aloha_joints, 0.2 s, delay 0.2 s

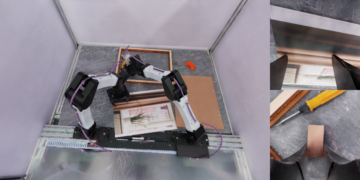R joints 40 143 110 -10 -4 -5, 472 107 19, 51 53 -67, 72 -69 0, 24. L joints -30 103 57 -45 0 -55, 219 143 15, -2 0 -100, 42 -91 -1, 80. Camera -166 33 910, 48 2 -88, 6 -100 1
[-0.523, 1.794, 1.002, -0.791, 0.004, -0.955, 0.96, 0.696, 2.503, 1.923, -0.166, -0.067, -0.079, 0.29]

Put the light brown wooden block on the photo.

[-0.523, 1.794, 1.002, -0.791, 0.004, -0.955, 0.96, 0.695, 2.432, 1.964, -0.259, -0.060, -0.077, 0.00]
